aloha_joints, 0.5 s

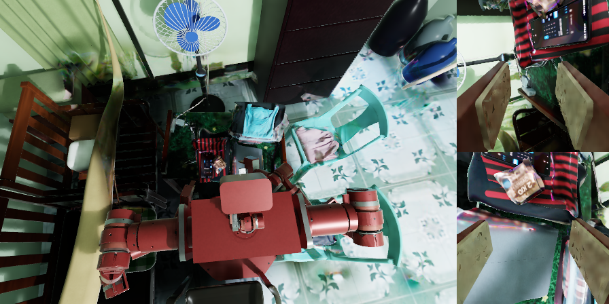R joints 106 -86 -122 -97 18 67 -63, 338 -51 232, 49 45 -75, 84 -1 54, 52. L joints 102 64 -22 -97 71 49 -1, 267 222 212, 84 -25 -49, -45 18 -87, 28. Camera -35 42 1453, 36 -2 -93, -9 -100 -1
[1.779, 1.123, -0.387, -1.698, 1.235, 0.855, -0.011, 0.38, 1.845, -1.505, -2.132, -1.696, 0.313, 1.174, -1.102, 0.70]

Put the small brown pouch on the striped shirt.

[1.779, 1.123, -0.387, -1.698, 1.235, 0.855, -0.011, 0.38, 1.842, -1.502, -2.130, -1.703, 0.314, 1.178, -1.105, 0.70]
